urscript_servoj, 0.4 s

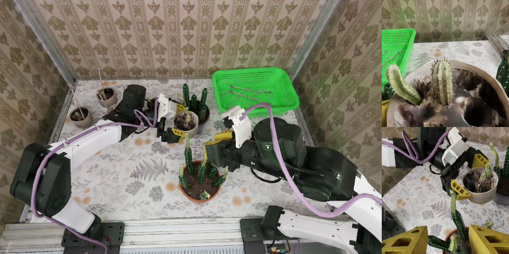R joints 58 53 77 -52 6 20, 159 -82 373, 56 67 -49, 65 -72 -25, 36. L joints -26 95 63 2 61 27, 309 -12 233, -1 -97 -24, -100 1 -1, 83. Camera -91 -12 840, 54 -3 -84, -3 -100 2
servoj([1.0075, 0.9248, 1.3359, -0.9133, 0.1071, 0.3559]) # right
rq_move(157) # right
servoj([-0.4593, 1.6605, 1.1052, 0.0323, 1.0640, 0.4799]) # left
rq_move(27) # left

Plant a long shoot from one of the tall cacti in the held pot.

servoj([1.0149, 0.8627, 1.1440, -0.7757, 0.0897, 0.3671]) # right
rq_move(153) # right
rq_move(57) # left
